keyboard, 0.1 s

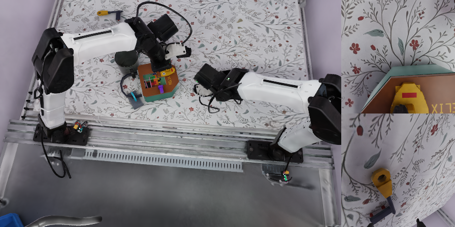R 204 781 379, 22 79 57, -22 -53 82, 40. L -10 770 437, 33 94 5, 16 0 -99, 0. Camera 854, 0 95 31, 100 -1 0

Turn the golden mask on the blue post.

L> d1 r4 s1
